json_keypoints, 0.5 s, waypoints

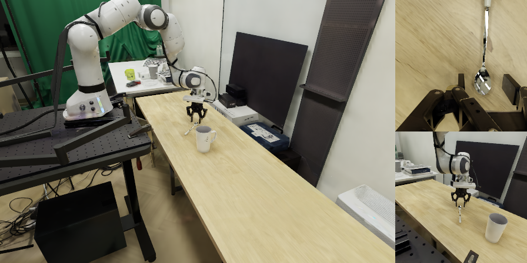R 564 20 25, -16 -14 -98, -63 78 0, 50. Camera -55 -1130 685, 42 76 -49, 88 -48 0
{"arm": {"points": [583.9, 36.7, 142.7, 586.2, -6.9, 25.6, 542.5, 47.3, 25.3]}}

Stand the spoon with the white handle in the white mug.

{"arm": {"points": [583.5, 37.9, 132.9, 584.7, -5.5, 15.7, 542.3, 50.2, 15.5]}}
